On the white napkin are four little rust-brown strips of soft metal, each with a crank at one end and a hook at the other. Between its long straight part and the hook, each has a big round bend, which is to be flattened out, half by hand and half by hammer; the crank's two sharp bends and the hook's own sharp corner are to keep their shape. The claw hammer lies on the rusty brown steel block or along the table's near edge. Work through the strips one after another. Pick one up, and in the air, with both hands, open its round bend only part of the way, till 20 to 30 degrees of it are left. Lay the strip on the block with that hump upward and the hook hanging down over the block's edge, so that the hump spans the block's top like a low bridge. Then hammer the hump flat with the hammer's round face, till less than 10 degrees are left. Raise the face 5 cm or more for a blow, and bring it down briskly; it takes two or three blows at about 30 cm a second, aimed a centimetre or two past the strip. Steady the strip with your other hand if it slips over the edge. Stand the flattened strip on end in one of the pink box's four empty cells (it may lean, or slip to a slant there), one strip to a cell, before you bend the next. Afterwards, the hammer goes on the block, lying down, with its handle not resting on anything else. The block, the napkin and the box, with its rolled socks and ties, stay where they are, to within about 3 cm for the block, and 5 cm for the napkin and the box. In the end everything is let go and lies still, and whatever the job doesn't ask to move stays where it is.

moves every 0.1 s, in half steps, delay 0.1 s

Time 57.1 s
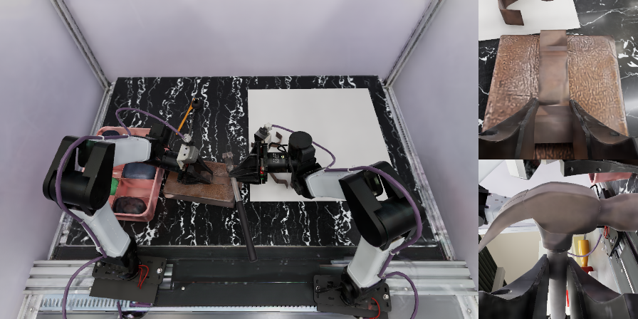C559 R494670340400508502508600496017 L480698352594531486486499401029

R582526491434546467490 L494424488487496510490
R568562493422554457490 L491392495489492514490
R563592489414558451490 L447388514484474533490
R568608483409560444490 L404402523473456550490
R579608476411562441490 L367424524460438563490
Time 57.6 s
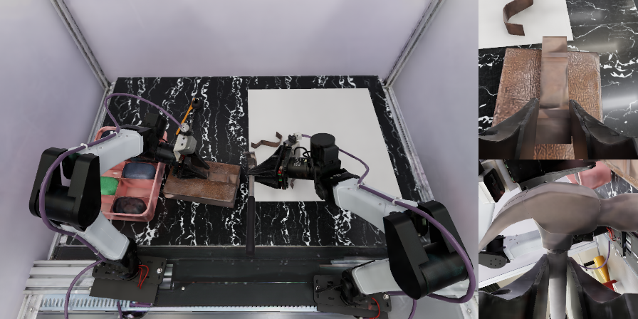C559 R507671340407529524519591465017 L477685352592537490491494401015

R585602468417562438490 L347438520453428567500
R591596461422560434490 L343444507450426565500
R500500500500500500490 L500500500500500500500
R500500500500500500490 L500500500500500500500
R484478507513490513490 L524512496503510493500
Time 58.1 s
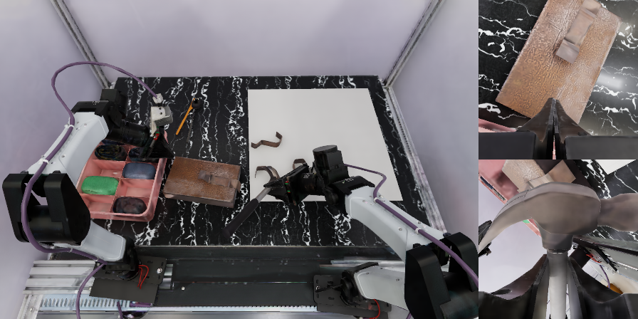C559 R518684337430563534527567431017 L457676358580560509525481405000

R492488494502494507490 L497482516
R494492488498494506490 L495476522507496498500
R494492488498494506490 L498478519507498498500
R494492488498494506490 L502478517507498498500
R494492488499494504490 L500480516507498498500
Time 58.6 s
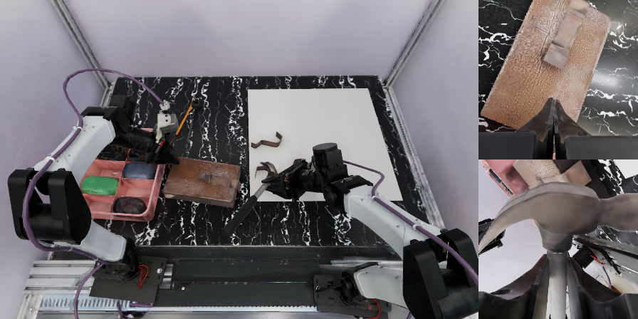C559 R517683339428560535527570434017 L459678357580559506522479405000

R494492488499494504490 L500482513507498498500
R494492488499494504490 L501488508
R496494489499494504490 L501492506
R496498492 L502494504
R498502493 L500494503
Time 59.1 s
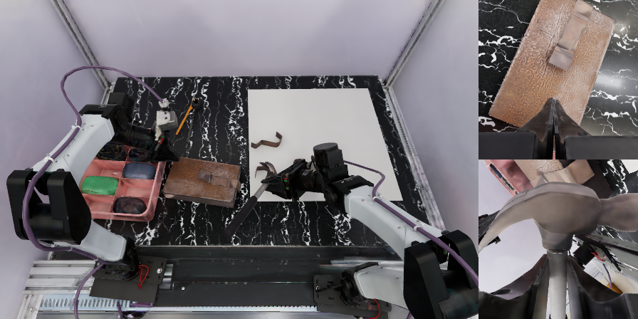C559 R517682338427559534526571435017 L459676358580559508523481404000

R500504497 L502494501
R501504498 L502496501
R501504498 L503496500
R501504498
R501504498
